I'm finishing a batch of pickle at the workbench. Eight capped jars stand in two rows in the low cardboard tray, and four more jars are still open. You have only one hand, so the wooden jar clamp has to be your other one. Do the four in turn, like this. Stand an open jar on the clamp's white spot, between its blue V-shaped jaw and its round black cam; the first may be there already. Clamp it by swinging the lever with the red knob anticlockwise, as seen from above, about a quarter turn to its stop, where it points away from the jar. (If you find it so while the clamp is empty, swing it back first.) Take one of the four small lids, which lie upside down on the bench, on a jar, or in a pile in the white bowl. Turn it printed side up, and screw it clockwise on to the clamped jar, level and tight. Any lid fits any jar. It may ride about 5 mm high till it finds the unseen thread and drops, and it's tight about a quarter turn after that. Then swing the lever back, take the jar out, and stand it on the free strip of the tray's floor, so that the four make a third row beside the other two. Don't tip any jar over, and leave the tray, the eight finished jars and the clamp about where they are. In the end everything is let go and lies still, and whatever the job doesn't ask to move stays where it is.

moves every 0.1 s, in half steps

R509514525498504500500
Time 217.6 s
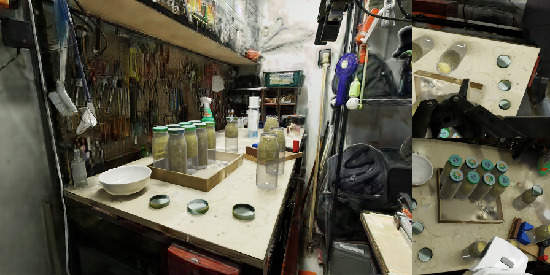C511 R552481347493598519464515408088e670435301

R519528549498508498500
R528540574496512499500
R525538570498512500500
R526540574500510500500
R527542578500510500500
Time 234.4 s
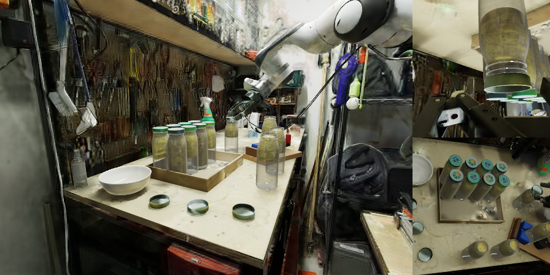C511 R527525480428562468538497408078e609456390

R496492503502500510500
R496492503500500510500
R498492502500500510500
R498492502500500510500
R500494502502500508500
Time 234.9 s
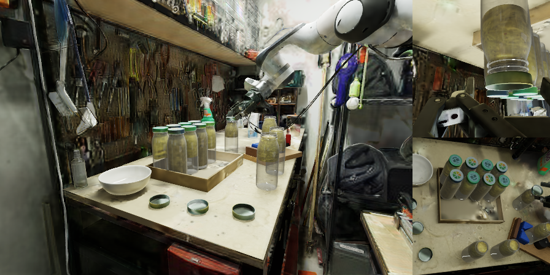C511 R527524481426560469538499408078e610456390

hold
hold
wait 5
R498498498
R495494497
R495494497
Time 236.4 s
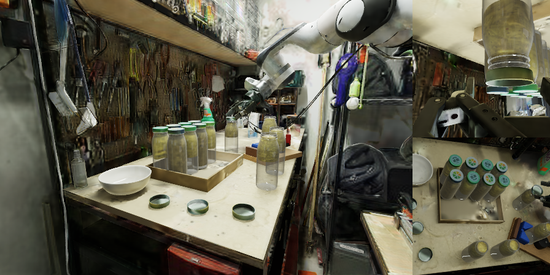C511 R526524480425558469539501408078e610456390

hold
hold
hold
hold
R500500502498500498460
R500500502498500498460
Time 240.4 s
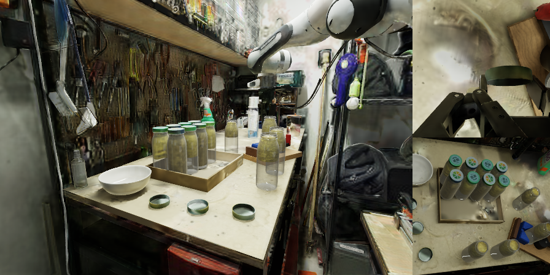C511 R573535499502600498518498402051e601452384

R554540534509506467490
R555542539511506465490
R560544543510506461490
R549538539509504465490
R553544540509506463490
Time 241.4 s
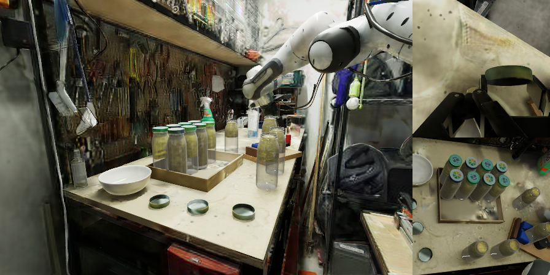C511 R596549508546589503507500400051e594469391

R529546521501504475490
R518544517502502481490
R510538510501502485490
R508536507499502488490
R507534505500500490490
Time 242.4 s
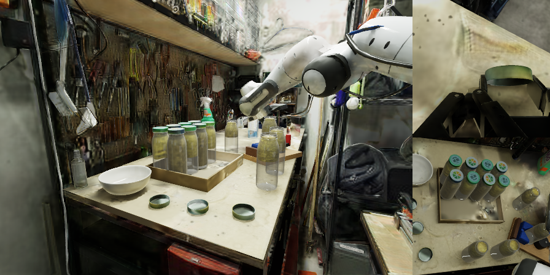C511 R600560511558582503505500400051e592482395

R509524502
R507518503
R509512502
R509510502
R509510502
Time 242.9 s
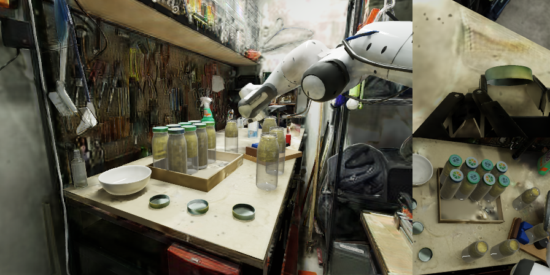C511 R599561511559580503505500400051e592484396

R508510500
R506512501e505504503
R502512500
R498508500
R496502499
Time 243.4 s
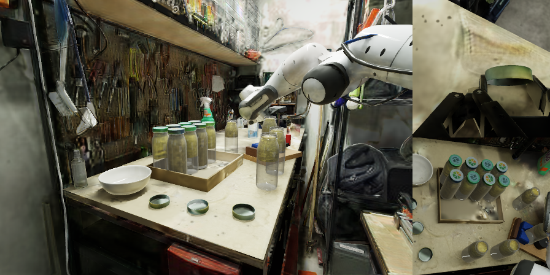C511 R601562511560580502504499400051e593486396

Re499490496
hold
hold
hold
hold
R500500498500500502536
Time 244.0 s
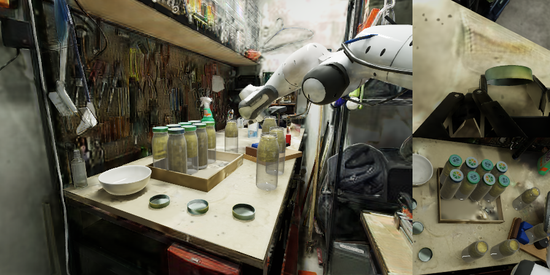C511 R600562511560580502505500400051e593486397

R500498498500500502536
R500498498500500502536
R502498498500500500530
R502474498499500516521
R502450498499500533512
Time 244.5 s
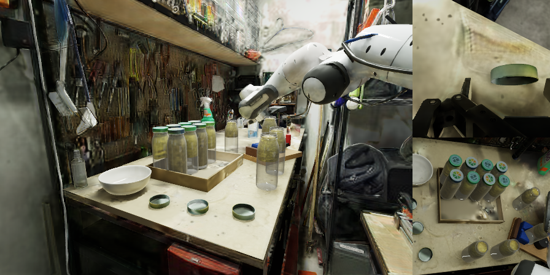C511 R600561512558581503504500400086e594485396

R502444498498500549500
R501448494496498558500
R500466490495496562500
R497486484495496562500
R495502485495496562500
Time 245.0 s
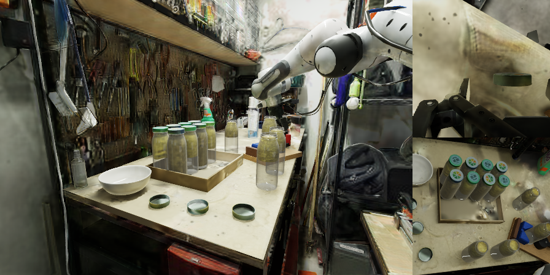C511 R601553513529596501503500400088e602470396

R495510485496496560500
R496510489496496560500
R498508490498496560500
R498504492498496560500
R501502496500496559500
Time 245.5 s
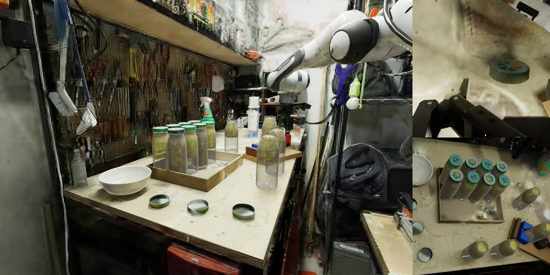C511 R600554512493600498503498400088e613465396

R504500497502496559500
R504500499502498559500
R506504499502498557500
R506508499502498557500
R505522497500498557500
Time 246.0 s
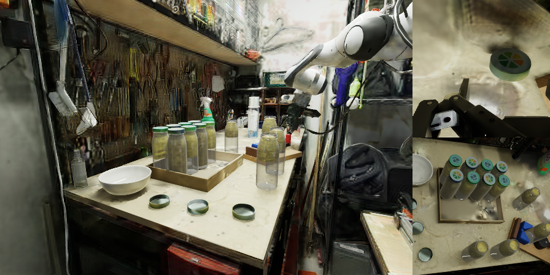C511 R599553512462593497504499400088e624464397

R506532499499498555500
R508534500501498543500
R509536504501498533500
R506530507501498526500
R504526509503498524500
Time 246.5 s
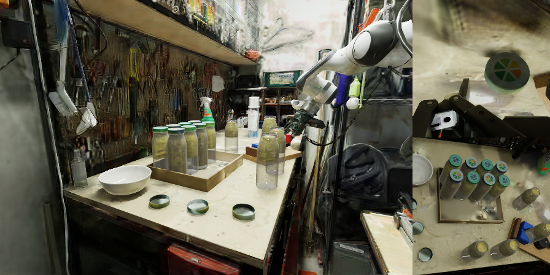C511 R599558510440580496504498400088e633469399

R507526513503498524500
R511528514503500524500
R513530514503500524500
R515526513504500518500
R515520513505498513500
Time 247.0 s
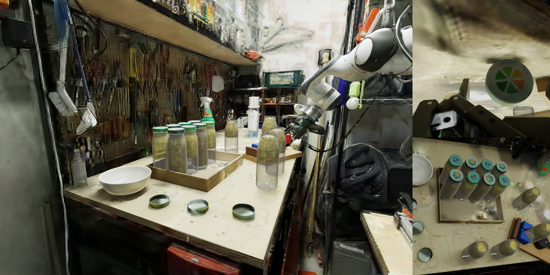C511 R599561510432573495504498400088e636473400

R513512514504498509500
R511508512506498507500
R513508512505500505500
R512510510503500505500
R514512507
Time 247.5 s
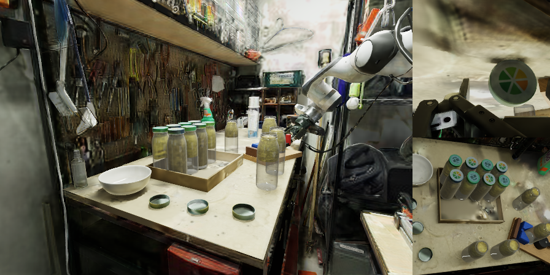C511 R599561511430571496504499400088e636474401

R513512505
R509508504
R502504502
hold
hold
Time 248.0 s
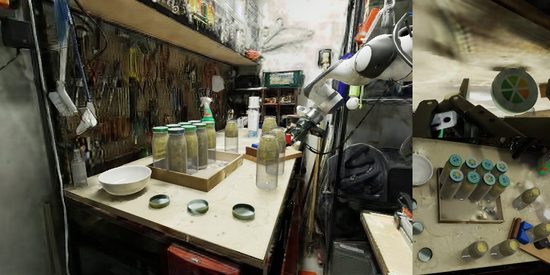C511 R600562512429570497505500400088e637477401

hold
hold
hold
hold
hold
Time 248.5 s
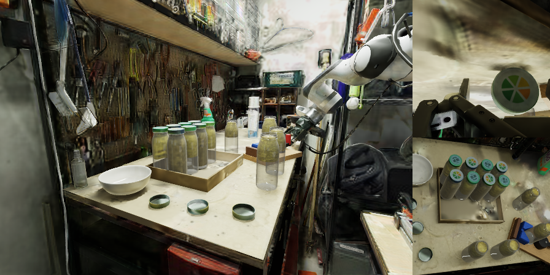C511 R600562512429571496505500400088e637477401

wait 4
R503496493
R506494489
R508494488
R505494487
R503496487
R501496487
R502498489
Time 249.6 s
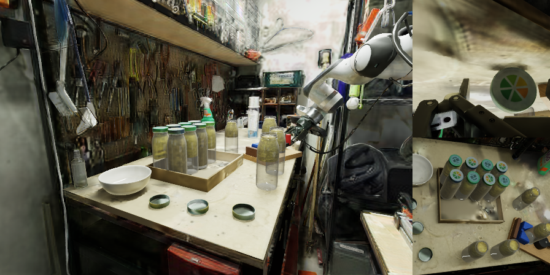C511 R601562511430571496505499400088e637476401

R502498489
R502498491
R503498495
hold
hold
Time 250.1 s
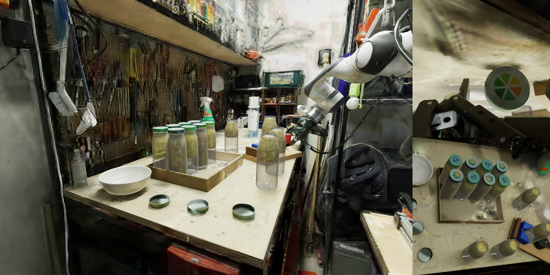C511 R601561510430571496505498400088e637474400

hold
R499502504
R497502505
R497502505
R497500505
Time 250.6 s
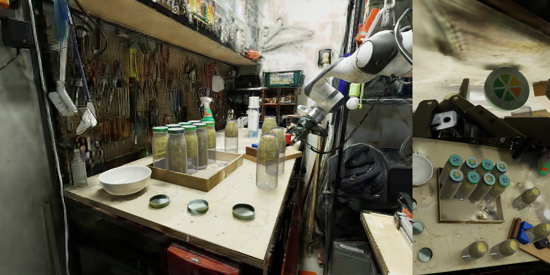C511 R601562510430571496505499400088e637474400

R496500503
hold
hold
hold
hold
hold
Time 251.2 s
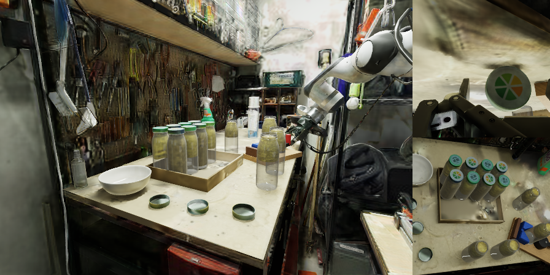C511 R601561510429571496505499400088e637474400

R502500500500500500460
R502500502500500500460
R502500502500500500460
R502500500500500500460
R500500500500500500460
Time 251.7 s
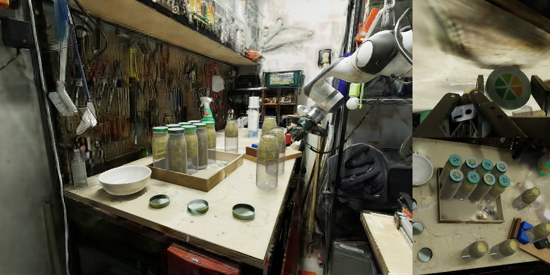C511 R601562510429571496505499400054e637474400

R500500500500500500460
R500500500500500500460
R500500500500500500460
R500500500500500500460
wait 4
R500466498500498498490
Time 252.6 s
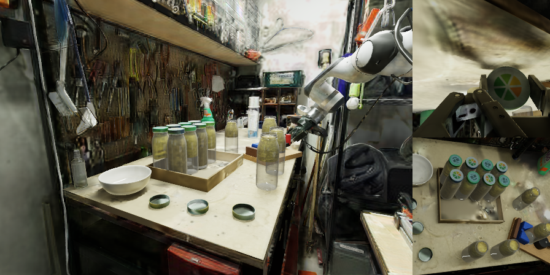C511 R601561510429571496505500400050e637473400

R497434495501498496490
R487414476502492481490
R476406456499488467490
R468416433498484453490
R465428421499484445490
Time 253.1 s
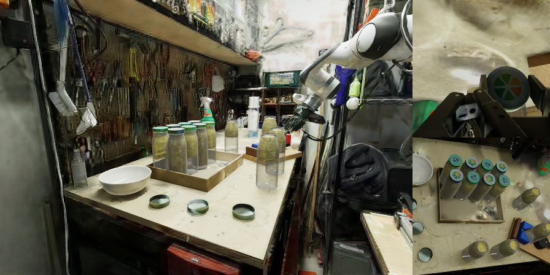C511 R598549509436577495510502401050e633464397

R469440419502484442490
R475448419504486442490
R481450420506486441490
R484450422508488443490
R484448426510488443490
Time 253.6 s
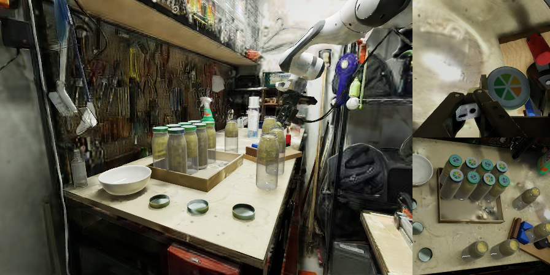C511 R588537495469595492525500403050e620446384

R485444428513488444490
R483442430515488446490
R482440432518488447490
R482440434520488449490
R483438436522488448490
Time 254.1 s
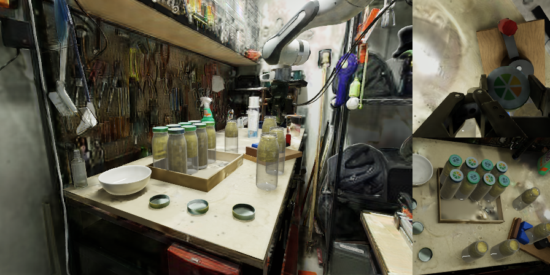C511 R581528482502600499537499407050e612435370

R483438438524490450490
R482436443525490452490
R480436445527488451490
R480436445529488453490
R483448448528490457490
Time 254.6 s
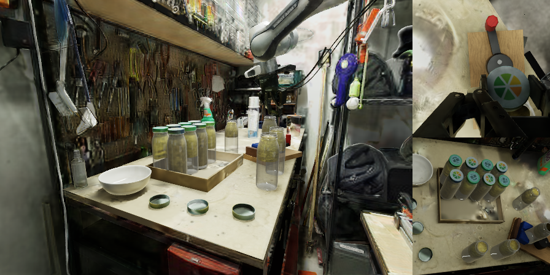C511 R574519471530594516549499413050e608428358

R486458454523494463490
R494466462520498469490
R502472479516502478490
R506482491513504485490
R507488496510506488490
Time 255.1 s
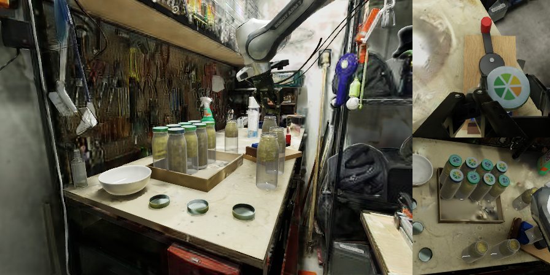C511 R571517464541587525554499416050e608426352

R508494500510506490490
R502494502510506490490
R498496502511506492490
R496496503511506492490
R497494505511506494490
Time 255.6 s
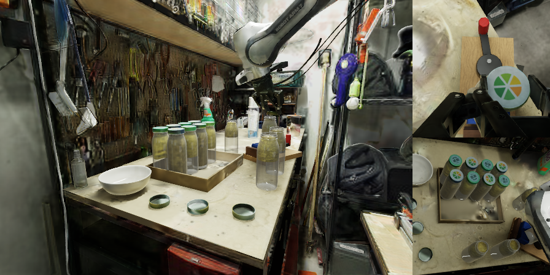C511 R571518463545585527555498416050e607426351

R497494505509506494490
R499494504507506496490
R499494506505506497490
R499494506505506497490
R499494506505506497490
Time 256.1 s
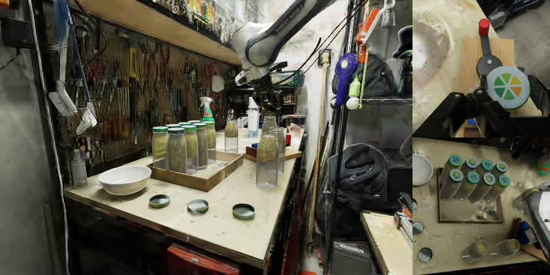C511 R571518463546584528555499416050e607426351

R499494506505506497490
R499494506504504497490
R501494506
R502494508
R502494508
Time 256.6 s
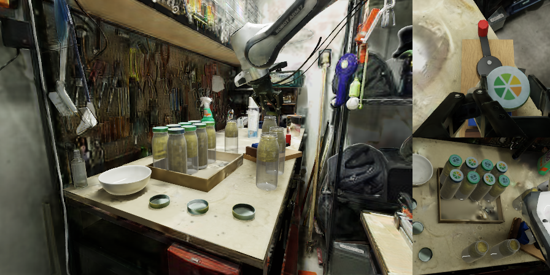C511 R571518463547584529553500415050e607426351

R500496508
R500496508
R499496506
R499498504
hold
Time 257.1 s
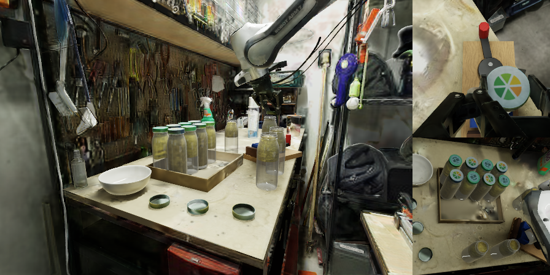C511 R571518464547583529553500415050e606426352

hold
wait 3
R502512500
R502524500
R497526496
R492524493
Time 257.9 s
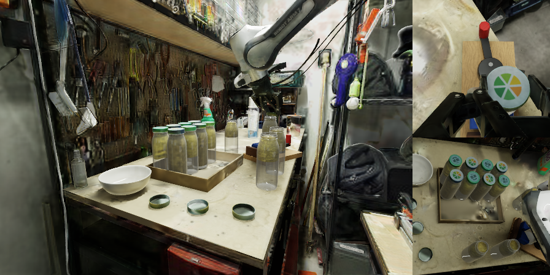C511 R571519464548583529553499415050e606427353

R485520489
R483520485
R483520489
R482520492
R480518494502502502490
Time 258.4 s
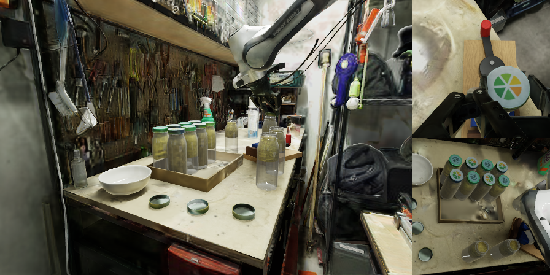C511 R570519464548582530553499415050e605427353

R479518496
R485518495508502490490
R489516494512502481490
R493518495515502476490
R498516498515502476490
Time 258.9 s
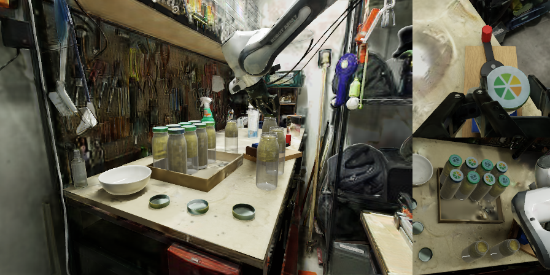C511 R568520464556575535553499415050e602428353

R500514500511502485490
R500514500505502493490
R502512498
R502512498
R502512498
R502512498
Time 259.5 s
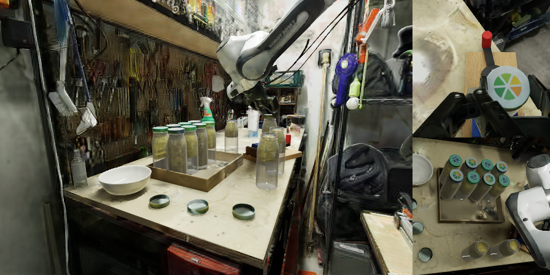C511 R568520464560571537553499415050e601429354

R502512498
R502512498
R502512498
R502512498
R502512498
R502512498
R502512498
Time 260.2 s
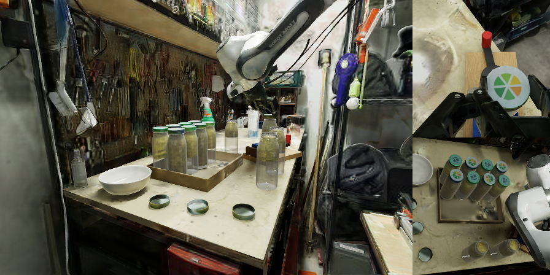C511 R568520464560571537553500415050e600429354

R502512498500500500526
R502510498500500500526
R502510498500500500526
R502506500500500500519
R500496500493494514511
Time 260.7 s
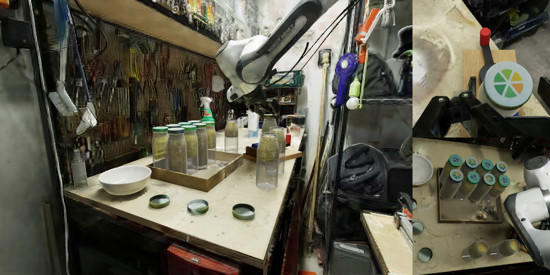C511 R569524464561571536552499415075e600430355

R496488501485490528500
R494488499478486539500
R495486495473484545500
R496484491471482547500
R495486485471480547500
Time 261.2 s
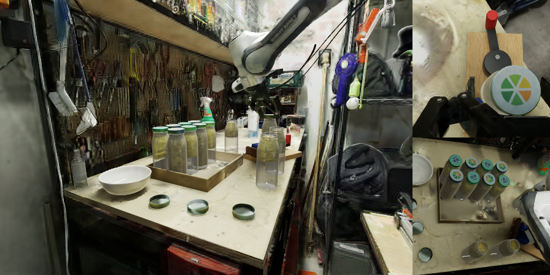C511 R568524465543586527556498417076e605428355

R492488483471480547500
R492488483471480547500
R491488486471480545500
R490488490471478545500
R489486494471478545500
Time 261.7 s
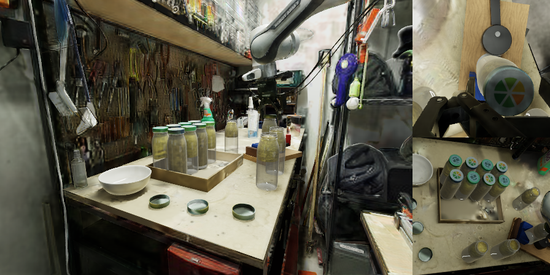C511 R568526463517598510563497422076e609426355

R487484499471480545500
R488480502480484533500
R489480504490488519500
R484484503496490511500
R482486500497492507500
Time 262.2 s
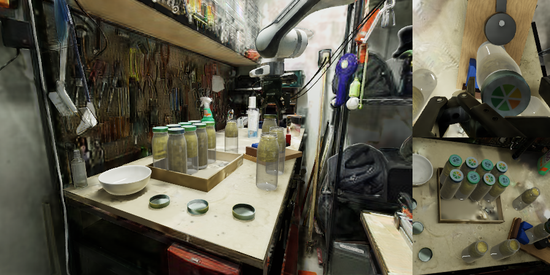C511 R568525463503600501567499426076e611427356

R484486499497494507500
R484484501497494507500
R488484501499494504500
R492488502
R496496501
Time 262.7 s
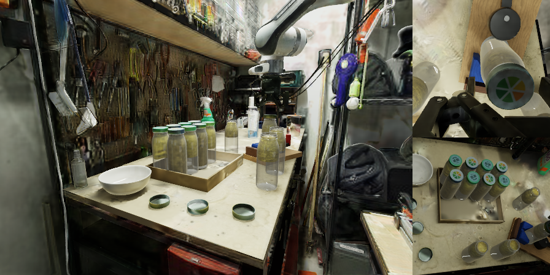C511 R566523463501600500569500428076e611427356

R500500498
hold
hold
hold
R502502500500502500460
R502500500500502500460
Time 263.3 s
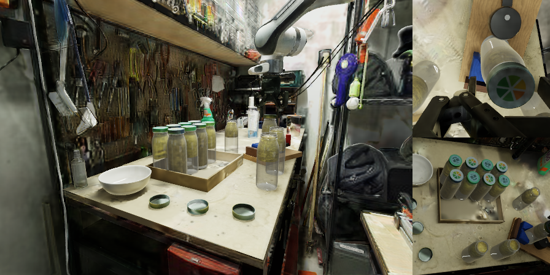C511 R566523463501600500570500428068e611427356

R502500500500502500460
R502500500500502500460
R502500502500502502460
R500500502500500502460
R500500502500500502460
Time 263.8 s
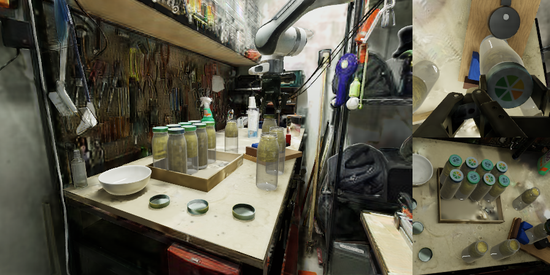C511 R566523463500600499569499428052e611427356

R500500502502500500460
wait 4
R500506502502514500490
R500512502502528500490
R500514502502530500490
R500514502502568500490
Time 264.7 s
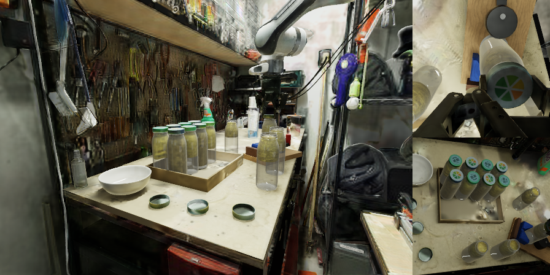C511 R566524463500600499560499420052e611427356

R500514502502604500490
R500514502502632500490
R500514502502644500490
R500512502502650500490
R500508502502652500490
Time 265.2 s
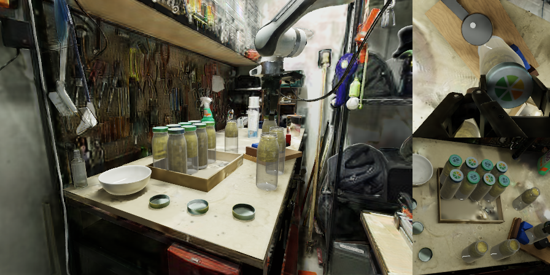C511 R566524463501600499483500402052e610427356

R500506502502654502490
R500506502502654502490
R502504502502610502490
R500504500502564500490
R500504500502532500490
